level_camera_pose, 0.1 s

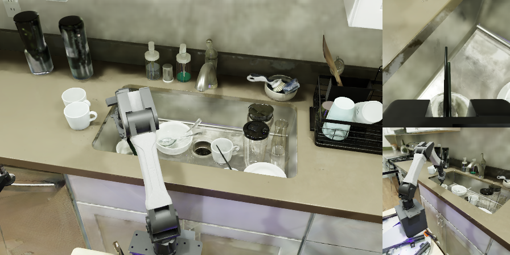R -247 1059 1080, -27 82 51, 89 1 46, 11. Camera 993, 0 68 73, 100 0 0
R438765520473582551589501546011

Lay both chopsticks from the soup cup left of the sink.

R438757522472579555589500546000
